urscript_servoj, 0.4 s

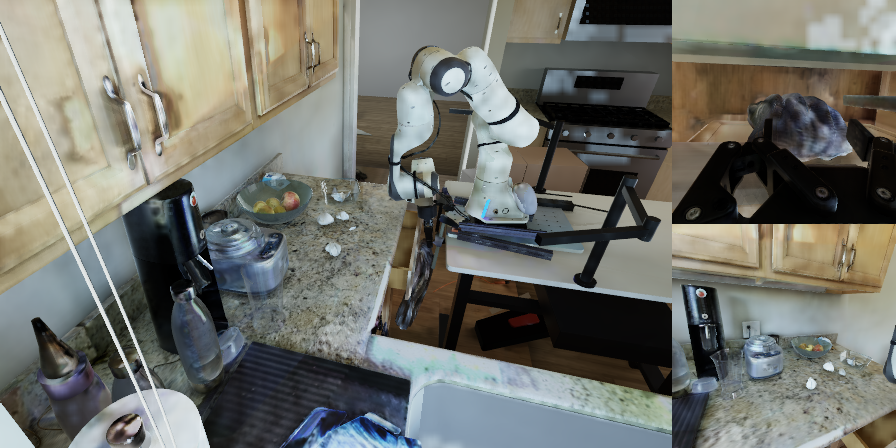R joints 32 41 -9 -154 112 159 -91, 178 34 -92, -21 13 -97, 0 99 13, 72. Camera 275 1339 751, 19 -84 -52, -98 -22 0
servoj([0.5498, 0.7205, -0.1639, -2.6831, 1.9560, 2.7765, -1.5928])
rq_move(45)

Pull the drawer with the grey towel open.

servoj([0.5934, 0.4429, -0.3421, -2.8116, 2.3061, 2.7271, -1.9955])
rq_move(217)
